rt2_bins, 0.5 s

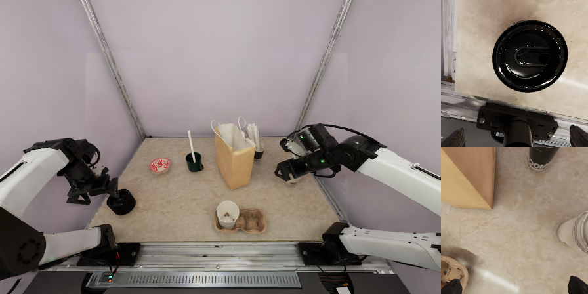R 230 -270 221, 49 23 -84, 41 -91 -2, 94. L 144 445 159, -1 0 -100, 30 -95 -1, 94. Camera -155 -4 663, 77 0 -64, 0 -100 0

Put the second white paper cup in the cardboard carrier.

0 153 74 137 127 124 82 0 128 128 128 128 128 128 1
